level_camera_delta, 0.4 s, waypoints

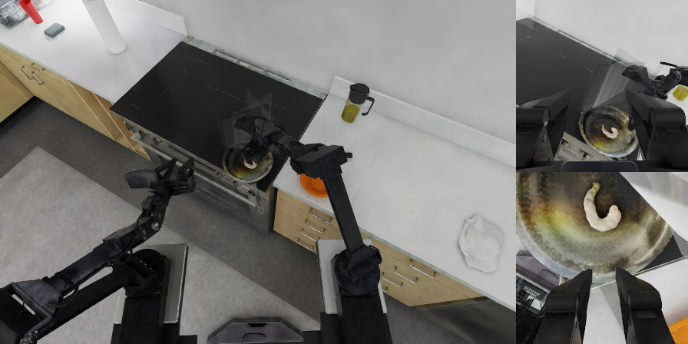R -14 981 586, -9 99 5, 79 4 61, 23. L -232 716 425, 21 16 96, 94 -31 -15, 56. Camera 1269, -1 88 47, 100 2 0

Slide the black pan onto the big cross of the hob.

R648482434497532511499 L595594488470503515499
